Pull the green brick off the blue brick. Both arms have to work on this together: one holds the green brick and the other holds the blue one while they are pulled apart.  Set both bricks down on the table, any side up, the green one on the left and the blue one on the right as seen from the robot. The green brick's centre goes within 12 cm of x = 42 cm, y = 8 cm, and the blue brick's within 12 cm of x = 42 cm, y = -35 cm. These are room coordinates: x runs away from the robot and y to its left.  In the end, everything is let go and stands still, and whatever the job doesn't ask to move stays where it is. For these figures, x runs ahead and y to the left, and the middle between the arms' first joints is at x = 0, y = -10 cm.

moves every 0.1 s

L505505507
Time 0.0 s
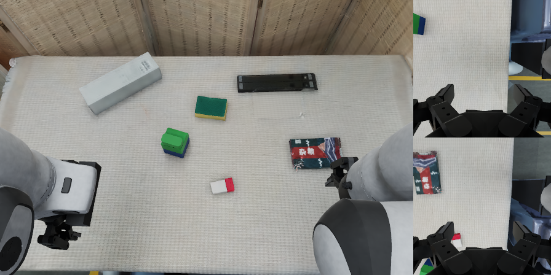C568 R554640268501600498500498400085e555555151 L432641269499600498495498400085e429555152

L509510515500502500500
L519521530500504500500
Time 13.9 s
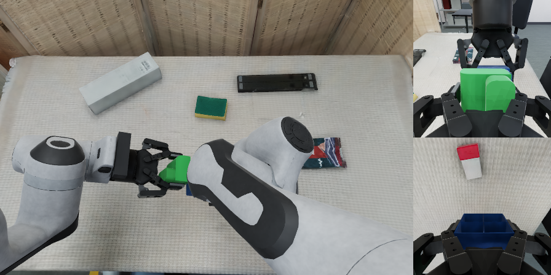C568 R492679290453588498502499400060e546549206 L479666295591542500500500400060e427551214

R531509505500501496490 L471483494
R533510506501501496490 L470483492
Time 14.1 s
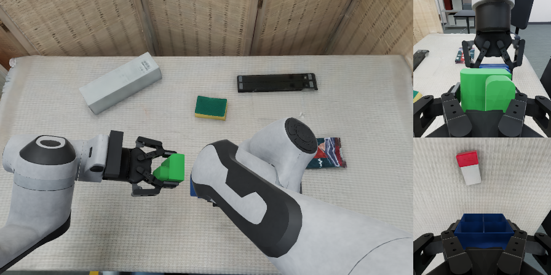C568 R495681290455589498501498400060e546549207 L475664296591542501501501400060e426550213

R532510506501500496490 L470484491
R530510506501500497490 L474485491
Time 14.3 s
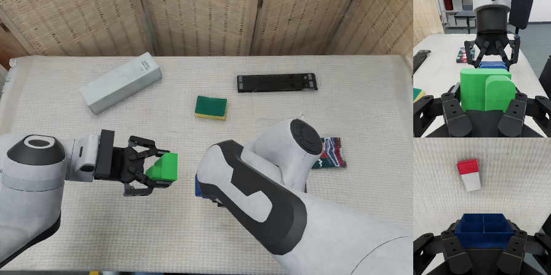C568 R497682290455589498501498400060e546549207 L472662296591542502501501400060e426550211

R527509506 L478486492
R522507507 L485490492
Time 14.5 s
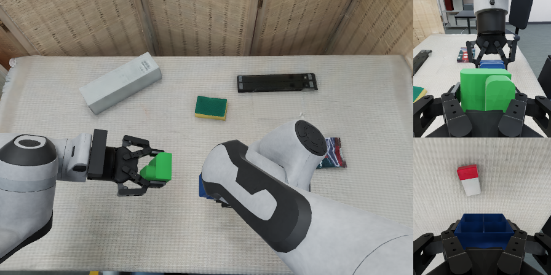C568 R500683290456590498501498400060e547549207 L468660296591542502501501400060e426550210

R517505507 L490492493
R514504507 L493494493
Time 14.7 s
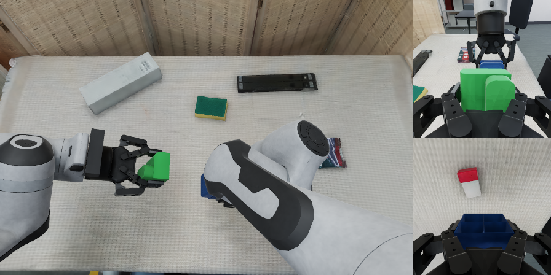C568 R501683290456590498501498400060e547549207 L468660296591542502501501400060e426549210

R512503507 L495495493
R512503507 L495496493
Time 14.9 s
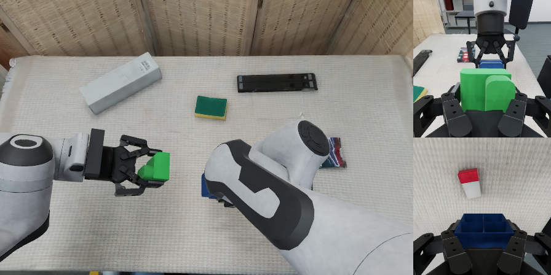C568 R502684290456590498501498400060e547549207 L468660295591542502501501400060e426549209

R511503506 L494496493
R507502505 L495496494
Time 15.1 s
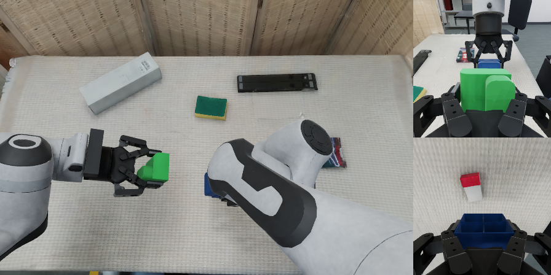C568 R503684291457590499501499400060e547550208 L467659295591542501501501400060e426549209

R503501503 L496497495
R500500503 L498499496
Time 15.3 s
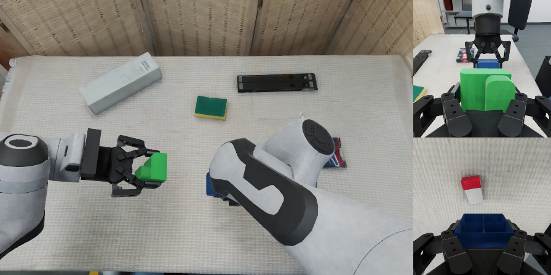C568 R504684291457590499501499400060e547550208 L466659295591542501501501400060e426549208

R498499502 L500500496
R498499502 L500501497
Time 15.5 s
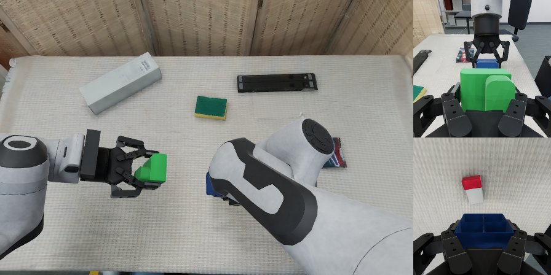C568 R504684292457590499501499400060e547550208 L466658294591542501501501400060e426549208

L500501498
L500501500
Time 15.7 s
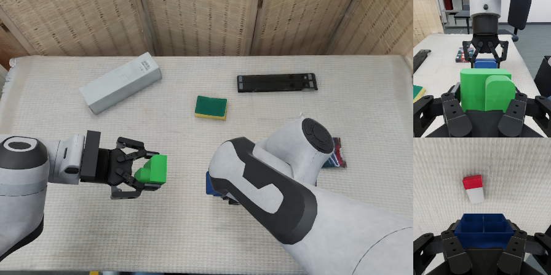C568 R504684292457590499501499400059e547550208 L466659293591542501501500400060e426549208

hold
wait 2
R509499499500500497490 L491502501500499506490
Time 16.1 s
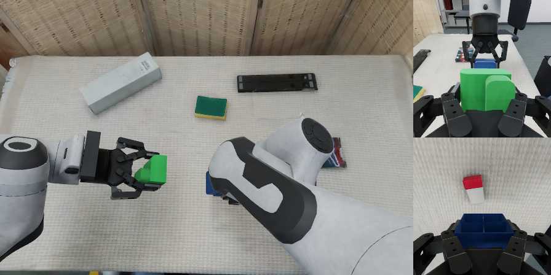C568 R504684292458591499501499400059e547550208 L466659293590543501501500400060e426549207

R520499498500500494490 L481504501500499511490
R539497498500500488490 L468516501501499523490
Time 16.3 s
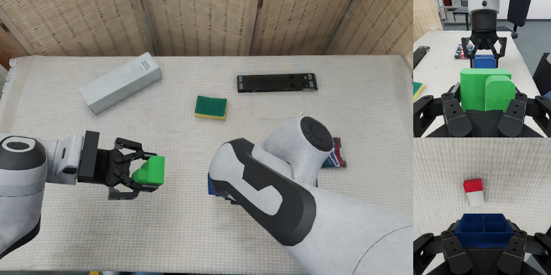C568 R507685292461592498503499400059e547550208 L463660293588547500501500400060e427549206

R555494497500501483490 L459527501501499532490
R565492494501502481490 L460539501501498537490
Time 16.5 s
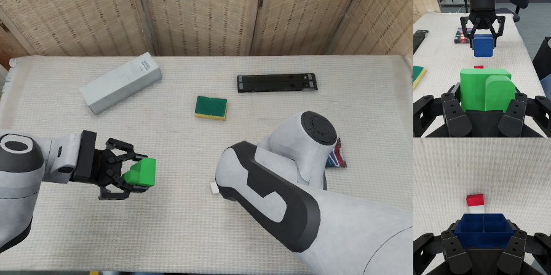C568 R515685293470595497504499400059e549549208 L456664293579561501501500400060e428548204

R567490491501503480490 L466547500501498539490
R567493489501503480490 L476554499501499540490
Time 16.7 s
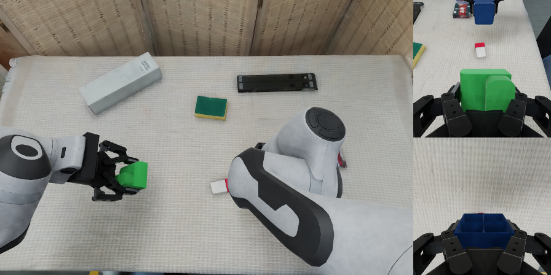C568 R526684294481598498504499400059e550549206 L450671293566576501502499400060e430548202

R566497488501502480490 L482559499501500540490
R561510488501502480490 L488561499501500540490
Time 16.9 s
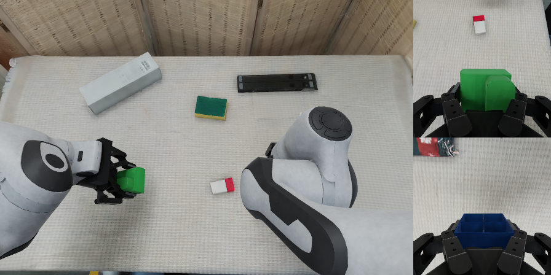C568 R536685293492600498504499400059e552548204 L446679292548588500502499400060e431548203

R557521488501502480490 L491562501501500539490
R543535490502502481490 L495562503501500536490
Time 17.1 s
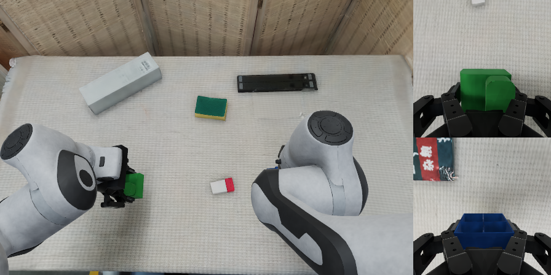C568 R543686293500600499504499400059e553548204 L444685291532595500502499400060e432548204

R530545492502502482490 L499561506501500533490
R516547495501502489490 L504555507502499520490
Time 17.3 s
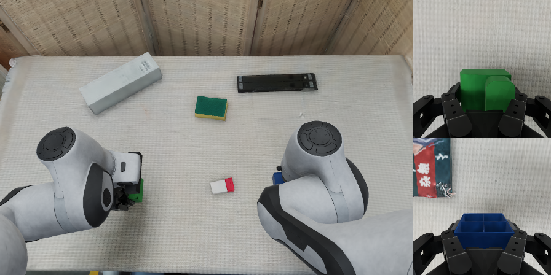C568 R550691292511599500504500400059e553549208 L441693291513599499502498400060e431549209

R507544497500502495490 L507549508502499510490
R503535499 L507541508502499503490
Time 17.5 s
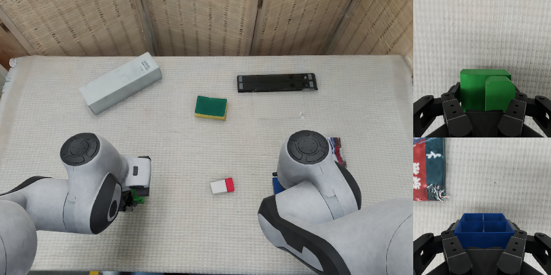C568 R551700290515599500505499400059e552552215 L441701291503600499502499400060e429552217

R504526501 L506533507
R503517503 L506524509
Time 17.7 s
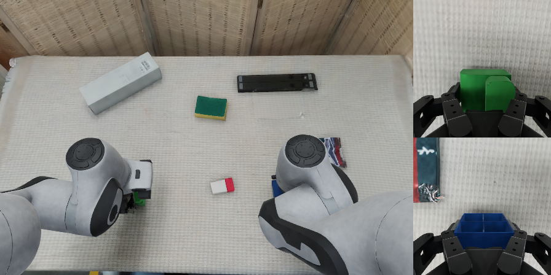C568 R551704290515599499504498400059e552553219 L441705290503600499503499400060e428553221

R502511504 L508518510
R501507504 L509513510
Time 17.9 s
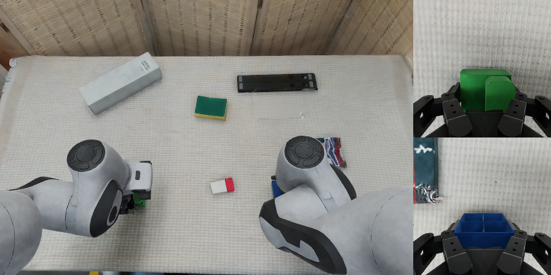C568 R551706290515599499504498400059e552554221 L440707290503600499503499400060e427554222

R501504503 L510511510
R501502503 L510509510
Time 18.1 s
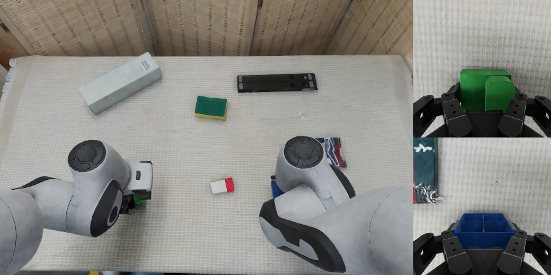C568 R551706290515599499504498400059e552554222 L441707290503600499503499400060e427554223

R501501502 L509508509
R501501502 L509507509
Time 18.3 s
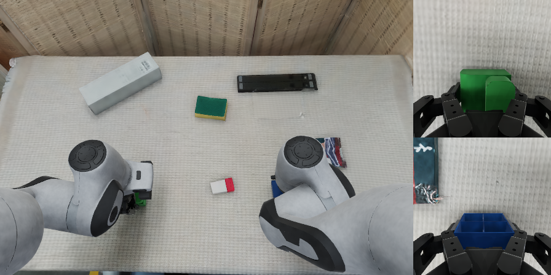C568 R551707290515599499504498400059e552554222 L441707291503600499503499400060e427554224

L509507509
L508507507
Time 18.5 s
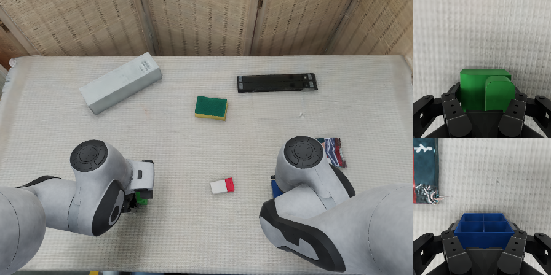C568 R551707291515599499504499400059e552555222 L442708292503600500503500400060e427555225

L505506505
L502504503
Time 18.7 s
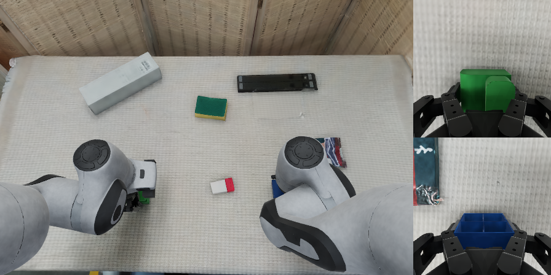C568 R552707291515599500503499400059e552555222 L443709292504600500503500400060e427556226

hold
hold
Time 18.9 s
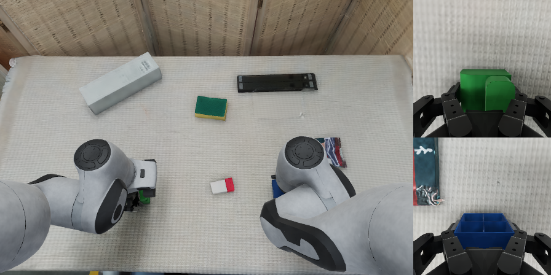C568 R552707291515599500503500400059e552555222 L443710293504600500503500400060e427556227

L499498500
L500497499
L500498499
L500498499
L500498499
L500498499
L500498499
L500498499
L500498499
L500498499
L499498499
L499498498
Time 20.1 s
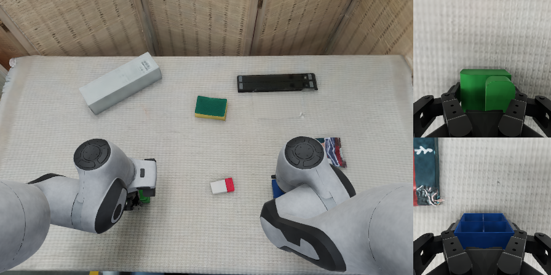C568 R552707291515599500503500400059e552555222 L443710293504600501503500400060e427556227

L499499498
L500499497
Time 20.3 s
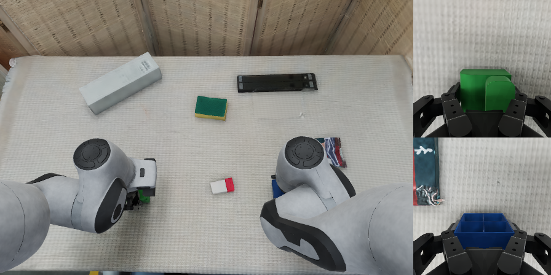C568 R552707291515599500503500400059e552555222 L443709293504600501503501400060e427556227

L500500497
L500500497
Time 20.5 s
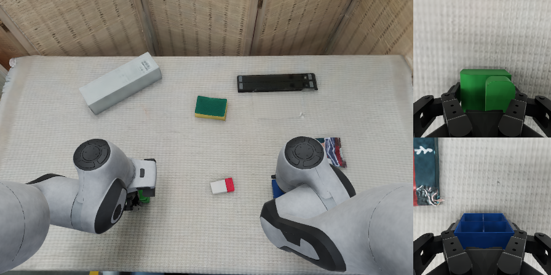C568 R552707291515599500503500400059e552555222 L443709293504600501503501400060e427556226

L500500498
hold
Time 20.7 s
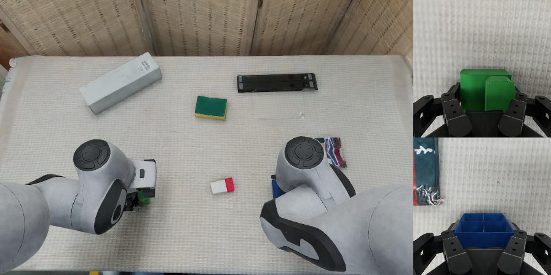C568 R552707291515599500503500400059e552555222 L443709293504600501503500400060e427556226

R500499499500500500525 L500500500500500500525
R500499499500500500525 L500499500500500500525
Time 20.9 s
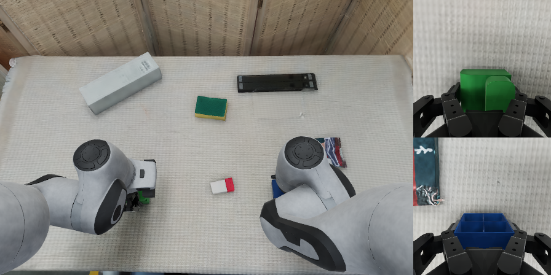C568 R552707291515599500503500400063e552555222 L443709293504600501503501400063e427556226

R500499499500500500525 L500499500500500500525
R500499500501500500518 L500499500500500500519
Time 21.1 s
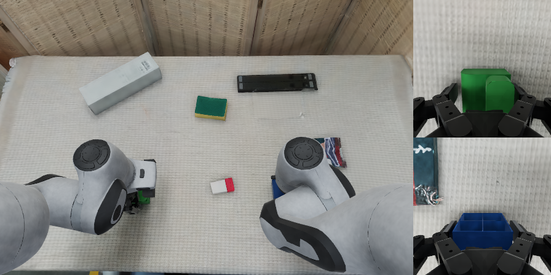C568 R551707291515599500503499400079e552555222 L443709293504600501503501400079e427556226

R500494500501500500510 L500496500500500500510
R499490501 L500492499
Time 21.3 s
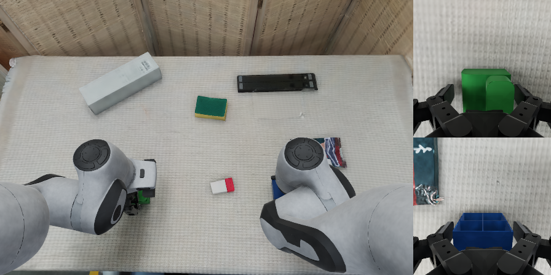C568 R551707291515599500503500400085e552555222 L443709293504600501502501400085e427556226

R497478500 L499481499
R496467499 L498470499
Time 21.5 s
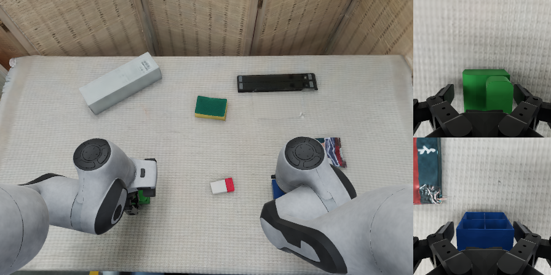C568 R551706291515599501503501400085e552554221 L443708293503600501502501400085e427555225

R494457497 L496459499
R492449495 L494452498
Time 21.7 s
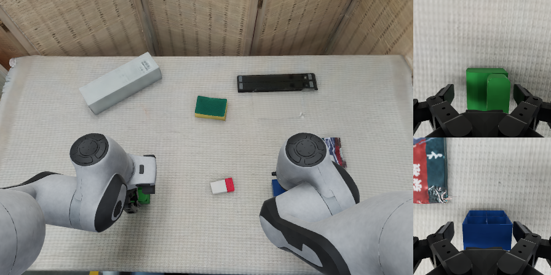C568 R551700292516599502502502400085e552552216 L444701293503600501504501400085e429552219

R490446494 L493449497
R490445493 L494449496
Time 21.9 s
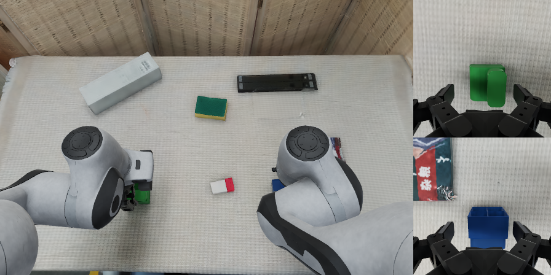C568 R550693293516599502502502400085e552550210 L443694294503600501504501400085e431550212

R491450492 L495454496
R492455492 L496459496
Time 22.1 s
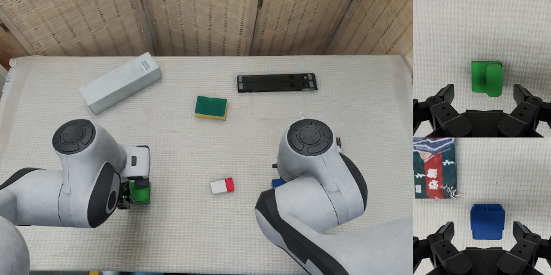C568 R549685293516599503502502400085e553548203 L442687293502600501504501400085e433548205

R494470492497499501500 L497473496
R495482493497499501500 L499486497
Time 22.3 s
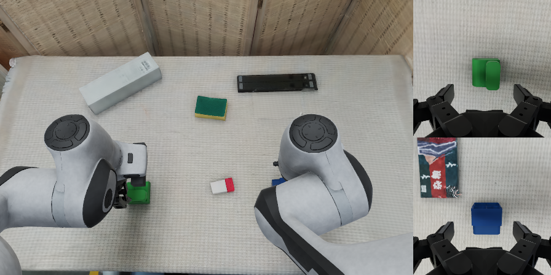C568 R548682292516599503502503400085e553547199 L442683293502600501504501400085e434548201

R496492494497499501500 L500495497499501498500
R496497494497499501500 L501501497498501497500
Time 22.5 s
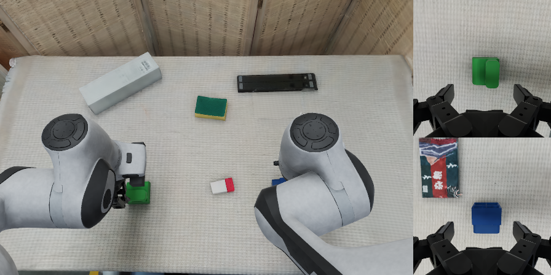C568 R548680292516599503502503400085e553547198 L441681293501600502504502400085e435547199

R496498494497499501500 L501502498498501497500
R496498495497499501500 L501502499499502497500
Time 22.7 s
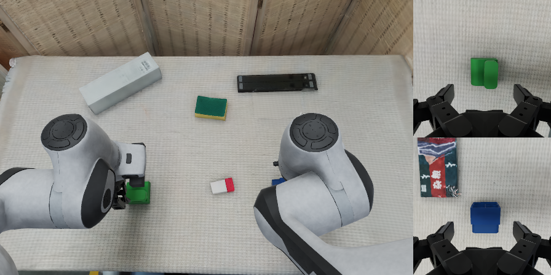C568 R548680291516599502502502400085e553547198 L442681292502600501504501400085e435547199

R497497496
R499497498
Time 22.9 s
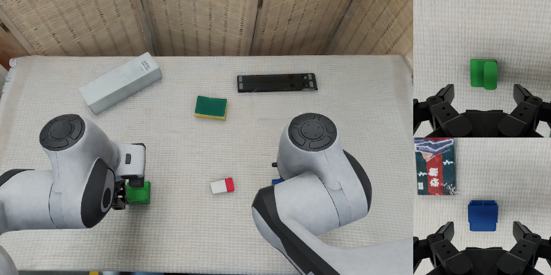C568 R547680291516599501503500400085e553547198 L442681292504600501503501400085e435547199

R501496500
R502497502
